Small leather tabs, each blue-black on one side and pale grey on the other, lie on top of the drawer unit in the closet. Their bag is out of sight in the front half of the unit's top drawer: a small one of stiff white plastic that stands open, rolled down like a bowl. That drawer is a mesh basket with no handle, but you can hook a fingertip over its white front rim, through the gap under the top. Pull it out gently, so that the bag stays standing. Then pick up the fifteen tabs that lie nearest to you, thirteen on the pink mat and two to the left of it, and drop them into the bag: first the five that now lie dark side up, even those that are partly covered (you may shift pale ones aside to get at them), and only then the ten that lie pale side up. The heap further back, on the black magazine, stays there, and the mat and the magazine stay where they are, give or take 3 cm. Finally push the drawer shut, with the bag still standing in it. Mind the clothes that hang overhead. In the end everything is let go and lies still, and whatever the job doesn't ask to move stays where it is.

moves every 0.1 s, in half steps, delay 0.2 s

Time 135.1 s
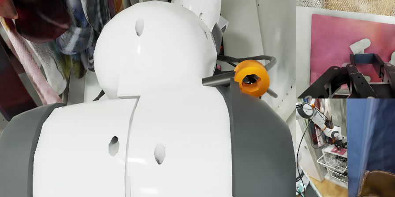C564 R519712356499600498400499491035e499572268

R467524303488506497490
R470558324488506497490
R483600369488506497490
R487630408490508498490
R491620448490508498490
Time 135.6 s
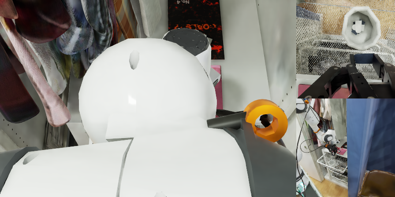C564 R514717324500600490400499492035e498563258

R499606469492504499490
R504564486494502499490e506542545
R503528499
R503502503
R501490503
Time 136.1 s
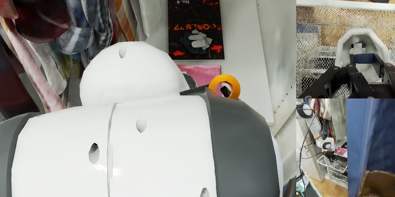C564 R512737315501599485400500495035e496572268

R501486498
R501488494
R499488493
R499488493
R499488493
R500490491
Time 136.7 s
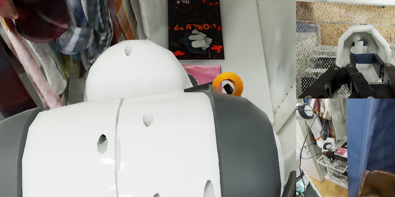C564 R513738316500599485400500496035e497574270

R499492488
R499494488
R497496492
R497498497
hold
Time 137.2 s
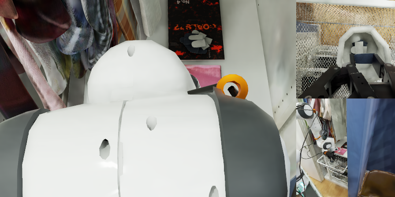C564 R513737315500599485400499495035e498572269

hold
hold
hold
hold
R501502503501500498514
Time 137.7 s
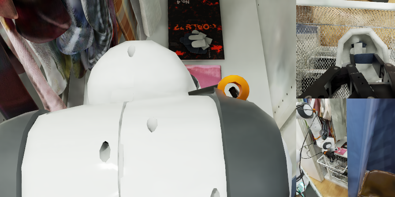C564 R512737315500599484400499496035e498572268

R501500503501500498513
R501474503501500498513
R501446503503500499508
R502396505
R501352507504502500500
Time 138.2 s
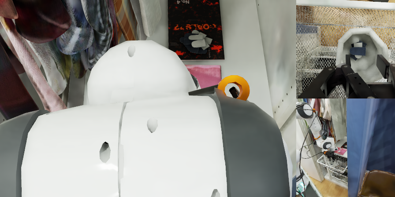C564 R512736315500599485400500496048e498571267

R503342541509502500500
R502350573511504500500
R507396611513504501500
R513440644511504500500
R520482669510504498500
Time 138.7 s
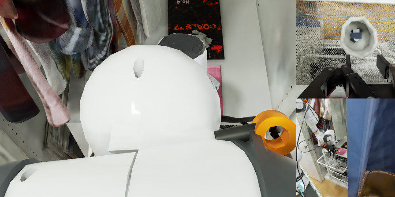C564 R513712324500599489400500497048e499560255

R522512684508504497500
R521540692507504499500
R516556696506504501500
R511566665506502501500
R505570634505502502500
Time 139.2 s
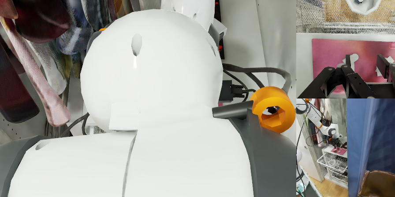C564 R517703351501600497400501500048e499565260

R498558587
R491544553
R490528533
R486520522
R485516518
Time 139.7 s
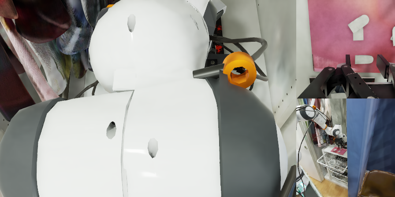C564 R520710369503600500400503502048e499577273

R487518514
R491518511
R495516506
R498510504
hold
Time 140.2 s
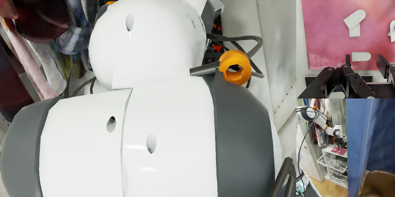C564 R518712371501600500400501503048e499579274

hold
R500494500
R501496498
R499496497
R499496497
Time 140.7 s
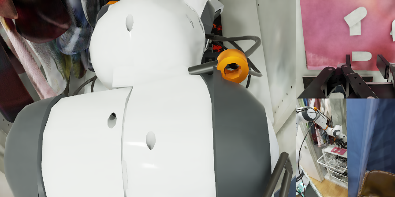C564 R518713372500600500400500501048e499580275

R499496497
R499496497
R499496497
R499496497
R499496497
R499496497
R499498497
R500498496
R500498496
R500500496
R500500496
R500500496
hold
R500510500500498500500
R502520505500496500500
R501526507
R503532508
R505534509
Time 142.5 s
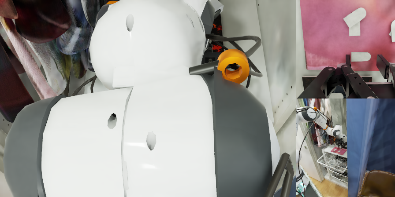C564 R518713371500600500400500501048e499580275

R506534511
R504530515
R505528518
R504526520
R505526522
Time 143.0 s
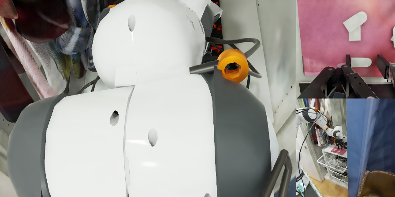C564 R518716370500600498400500500048e499581276

R505522522505498498500
R506520525505498498500
R506518525505498498500
R506518525505500498500
R506518525505500498500
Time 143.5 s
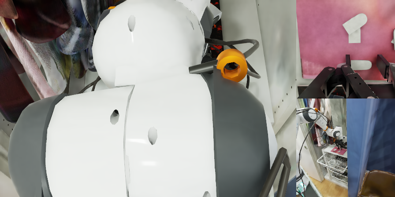C564 R517717369500600497400500500048e499581276

R504516524505500498500
R504514520
R503508512
R501508507
R500508504
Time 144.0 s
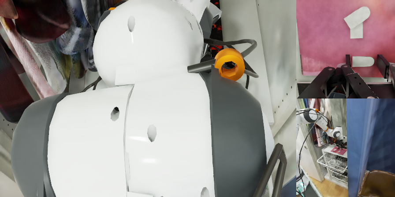C564 R518718372500600499400500500048e499583277

R501508503
R501508503
R501508503500500500460
R501508503500500500460
R499510502500500500460
R494510499500498500464
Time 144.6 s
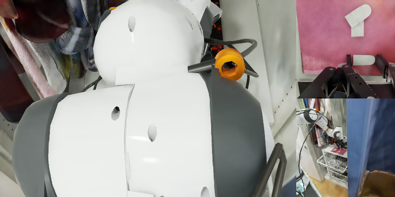C564 R519718372500600500400500500041e499583277

R492510499500498500465
R492510499500498500465
R492510499500498500465
R492510499
R492510499
R492510499
R492478490
R490446482
R485436427498506499490
R480430370495512498490
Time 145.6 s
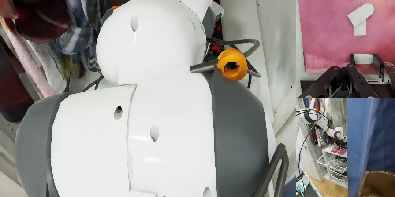C564 R519717373500600500400500500035e499582276

R477438314490522498490
R475448280489530495490
R474466266489536495490
R475480260487540494490
R475516275486542496490
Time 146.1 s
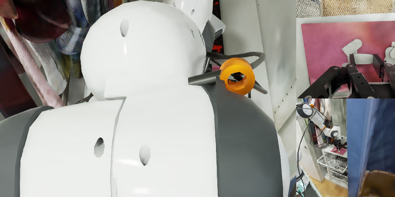C564 R517712355500600497400501509035e497572268

R478548292488542497490
R482594340489540495490
R487628384489540495490
R488622429491536496490
R495608458491534496490e495564568
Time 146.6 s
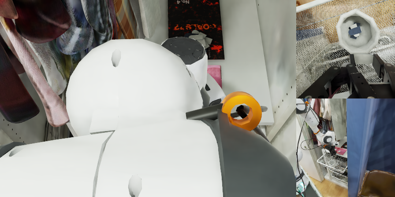C564 R514722322501599489405504531035e496565260

R501566478493524497490
R501528494496516498490
R500500500498512499490
R496488498500510500490
R494486495500508500490
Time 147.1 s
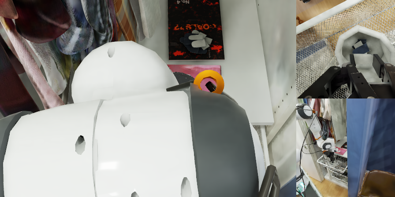C564 R513739315501599484410508543035e494574270

R493486490500508500490
R493486490
R494486489
R494488489
R497490488
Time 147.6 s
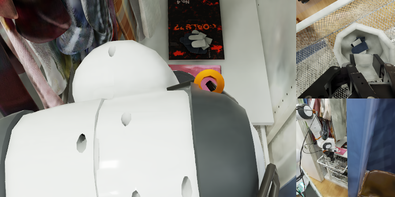C564 R513739316501599485412508546035e494575270

R498492490
R499496493
R500498496
hold
hold
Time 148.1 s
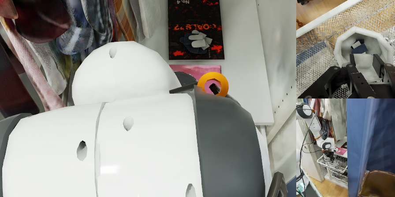C564 R513737315500599485412507547035e494573269

hold
hold
R501502503498498499514
R501500503498498499511
R501474503500500500505
R501448503500504500500
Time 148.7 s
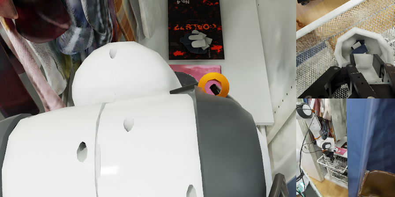C564 R513737315500599485412507547038e494572268

R503398503503514499494
R501356503505524498500
R505340527509532500500
R506338549511538500500
R517384589511540500500
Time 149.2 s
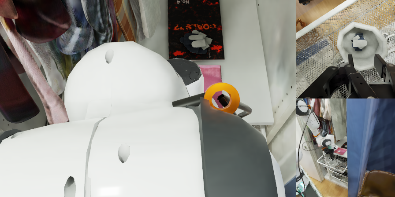C564 R514725318502599487415508553040e495566262

R526430622512542499500
R535480650510542498500
R540516668508542497500
R538544644506538496500
R529560619504532495500
